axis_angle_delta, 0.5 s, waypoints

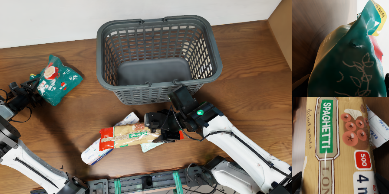R 174 -50 142, 1 65 -76, 100 -4 -2, 72. L 468 434 55, 77 -56 -30, 27 -13 95, 79. Camera 21 -1 830, 39 -5 -92, -13 -99 0

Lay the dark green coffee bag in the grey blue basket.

right position: -0.1 0.0 0.0; rotation: -0.25 0.06 -0.97 0.5; gripper: 3.3
left position: -1.3 1.3 6.4; rotation: 0.36 -0.93 -0.03 2.6; gripper: 3.9
